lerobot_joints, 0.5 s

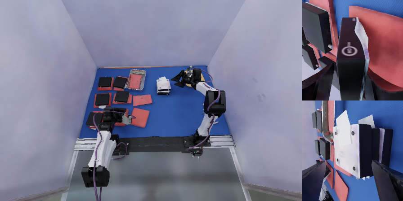R joints 0 112 74 2 -45 43, 480 -172 137, 58 70 -42, 1 -51 -86, 71. L joints 0 35 21 -33 15 95, 228 295 89, 65 -25 -72, -72 8 -68, 44. Camera -140 45 955, 47 -1 -88, -4 -100 0
{"right_j1.pos": -0.3, "right_j2.pos": 111.5, "right_j3.pos": 74.4, "right_j4.pos": 1.6, "right_j5.pos": -45.0, "right_j6.pos": 43.3, "right_grip.pos": 82, "left_j1.pos": 0.1, "left_j2.pos": 35.4, "left_j3.pos": 21.1, "left_j4.pos": -32.9, "left_j5.pos": 14.6, "left_j6.pos": 94.6, "left_grip.pos": 51}

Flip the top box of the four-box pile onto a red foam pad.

{"right_j1.pos": -0.3, "right_j2.pos": 111.5, "right_j3.pos": 74.4, "right_j4.pos": 1.6, "right_j5.pos": -45.0, "right_j6.pos": 42.9, "right_grip.pos": 83, "left_j1.pos": 0.3, "left_j2.pos": 34.9, "left_j3.pos": 21.9, "left_j4.pos": -45.3, "left_j5.pos": 13.5, "left_j6.pos": 95.8, "left_grip.pos": 83}
